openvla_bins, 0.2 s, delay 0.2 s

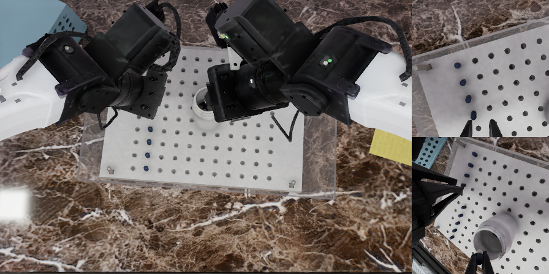R 11 -52 786, -51 10 86, 84 -18 52, 5. L -92 -74 858, 18 -6 98, 94 32 -15, 17. Camera 875, -1 -27 -96

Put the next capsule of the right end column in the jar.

128 128 128 128 127 128 2 128 128 128 128 128 128 47
